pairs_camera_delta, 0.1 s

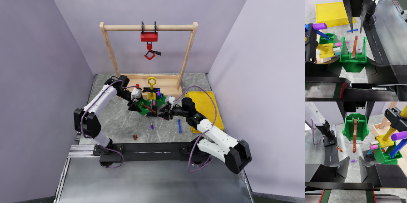R 50 74 833, -94 -7 33, 25 -78 57, 34. L -71 28 833, 86 44 23, -26 79 -56, 70. Camera 968, 0 -53 -85

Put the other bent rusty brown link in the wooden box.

R: position x=-4 y=-2 z=+2 rotation rx=-0.4 ry=+0.9 rz=+0.8 grip=+1 | L: rotation rx=+0.1 ry=+0.1 rz=+0.0 grip=-42
